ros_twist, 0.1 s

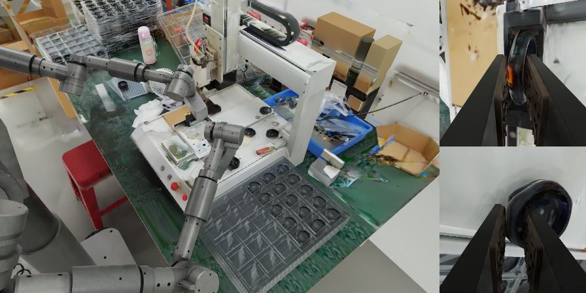R 600 -196 171, 36 15 -92, 85 34 39, 11. L 617 57 236, 26 33 -91, -1 -94 -35, 10. Camera 176 -721 1007, 40 55 -74, 81 -59 0

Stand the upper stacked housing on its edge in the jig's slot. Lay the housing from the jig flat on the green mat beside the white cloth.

right_twist: {linear: {x: -0.006, y: 0.000, z: 0.034}, angular: {x: 0.00, y: 0.00, z: 0.00}}
right_gripper: {position: 0.007}
left_twist: {linear: {x: -0.006, y: -0.006, z: 0.036}, angular: {x: 0.00, y: 0.00, z: 0.00}}
left_gripper: {position: 0.005}
